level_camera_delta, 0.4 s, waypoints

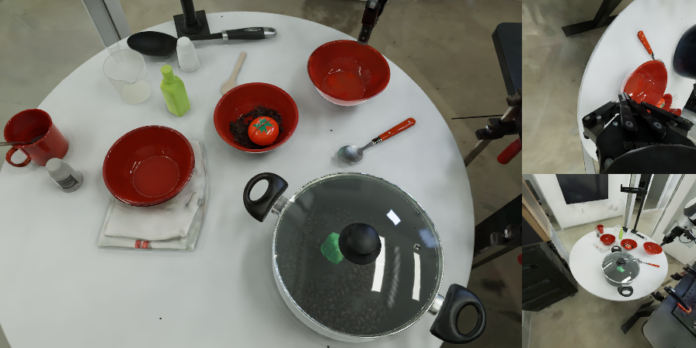R 200 585 613, -20 89 -42, -37 -46 -81, 1. Camera 667, -2 89 46, 100 2 0

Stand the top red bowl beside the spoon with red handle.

R506517503504499497499
